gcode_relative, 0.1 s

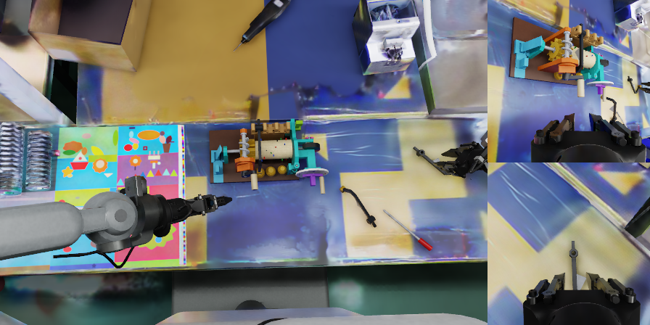R 424 -510 57, 27 20 -94, 71 -70 6, 35. L 304 61 196, 25 -68 -69, 1 -71 70, 25. Camera 136 23 1135, 26 -1 -96, -3 -100 0

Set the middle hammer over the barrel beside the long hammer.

T1 G91 G1 X2.4 Y3.0 Z-1.8 A0.0 B0.1 C0.3 S36.0
T2 G91 G1 X0.0 Y0.0 Z0.0 A0.0 B0.0 C0.0 S25.0
